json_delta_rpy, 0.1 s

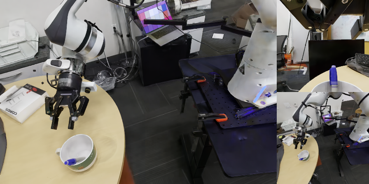R 671 123 218, 15 90 -42, 99 -16 0, 51. Camera 421 454 645, 1 -71 -70, -99 9 -11

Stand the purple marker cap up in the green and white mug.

{}
